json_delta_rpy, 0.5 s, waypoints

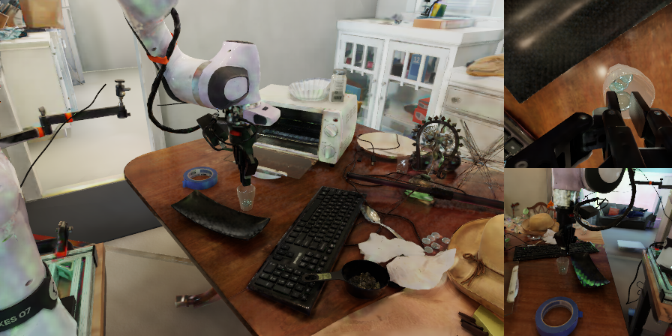R 469 261 99, 1 1 -100, -2 100 1, 17. Camera 226 -481 542, 30 84 -46, 94 -34 -1

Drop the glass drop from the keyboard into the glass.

{"arm": {"position": {"x": 6.2, "y": 13.0, "z": -7.9}, "rotation": {"roll": -0.7, "pitch": 1.1, "yaw": -0.5}, "grip": 0.00}}
